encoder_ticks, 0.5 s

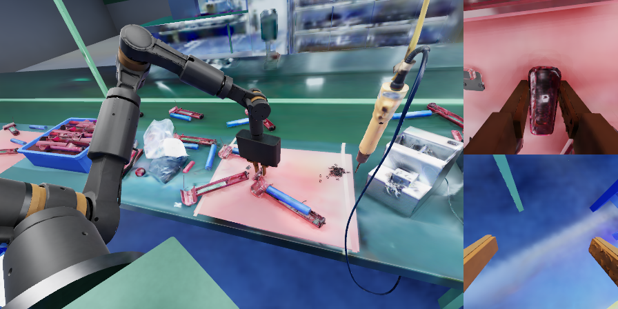R joints 116 -88 74 75 -9 -50 -157, 571 -438 -231, 66 -3 -75, -4 -100 1, 72. L joints -46 57 61 -98 -120 52 -48, 547 432 14, 0 0 -100, 19 -98 0, 20. Base. Head 46 42. Camera 127 39 554, 49 62 -61, 70 -70 -15
3366,1046,2895,2906,1940,1483,258,72,1521,2692,2738,937,678,2637,1497,20,0,0,2048,2575,2525

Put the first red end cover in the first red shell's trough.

3366,1046,2895,2906,1940,1483,258,72,1455,2686,2711,914,650,2705,1513,16,0,0,2048,2575,2525
